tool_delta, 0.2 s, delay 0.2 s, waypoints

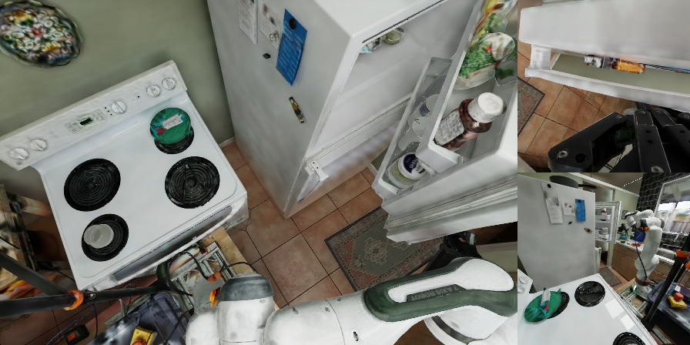R 514 707 88, 20 64 74, 17 -77 62, 0. Camera 1073, 0 94 35, 100 0 0

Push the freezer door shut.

R588511514501494505500
